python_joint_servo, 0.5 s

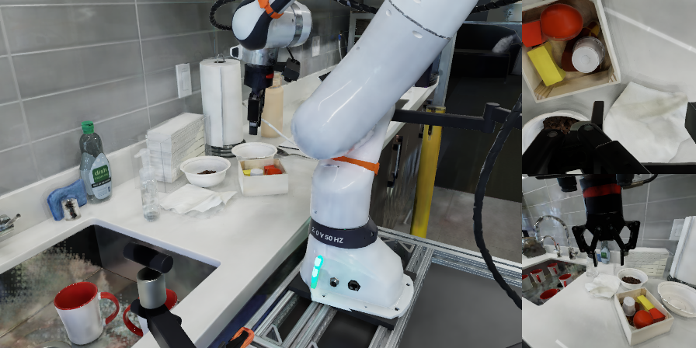R joints -5 -31 -30 -157 -17 132 -47, 321 -208 211, 9 0 -100, -42 91 -4, 65. Camera -239 672 526, 48 -78 -39, -85 -52 0
arm.servo_j([-0.093, -0.548, -0.524, -2.736, -0.302, 2.303, -0.813])
arm.gripper.move(0.065)

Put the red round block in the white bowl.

arm.servo_j([-0.063, -0.304, -0.689, -2.673, -0.335, 2.517, -1.127])
